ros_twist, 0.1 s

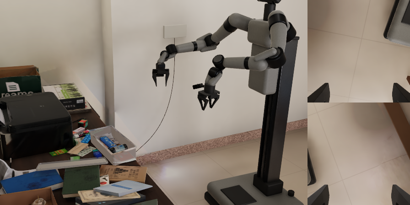R 557 -285 168, 17 55 -82, 95 -31 0, 55. L 446 95 139, 3 -8 -100, -96 -27 0, 55. Base. Camera 1374 1697 832, -34 -88 -34, -93 36 0

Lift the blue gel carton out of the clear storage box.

right_twist: {linear: {x: 0.000, y: 0.000, z: 0.000}, angular: {x: 0.00, y: 0.00, z: 0.00}}
right_gripper: {position: 0.056}
left_twist: {linear: {x: 0.000, y: 0.000, z: 0.000}, angular: {x: 0.00, y: 0.00, z: 0.00}}
left_gripper: {position: 0.056}
cmd_vel: {linear: {x: 0.049, y: 0.000}, angular: {z: 0.00}}
